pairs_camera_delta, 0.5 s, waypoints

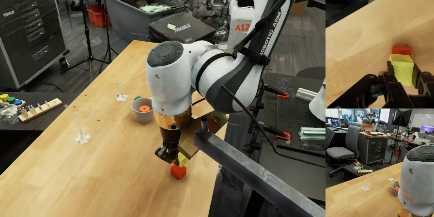R 46 135 737, 12 70 71, -70 57 -44, 28. Camera 639, 0 -78 -62

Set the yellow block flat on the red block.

position x=+0 y=+16 z=+11 rotation rx=+0.2 ry=+0.1 rz=-0.3 grip=-28
